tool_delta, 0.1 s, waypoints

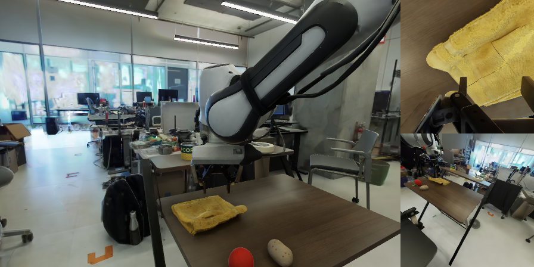R 53 262 552, 5 97 23, -100 5 3, 64. Camera 355, 0 17 99, 100 -2 0

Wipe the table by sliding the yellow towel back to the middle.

R477537542498492513499
